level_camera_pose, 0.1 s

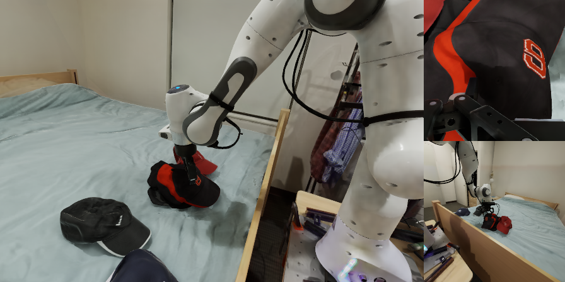R -42 466 690, 13 98 16, 34 11 -94, 88. Camera 570, 4 41 91, 100 -9 0
R489617422513598516534511406088

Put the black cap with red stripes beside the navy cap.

R488620424514598517532512406088
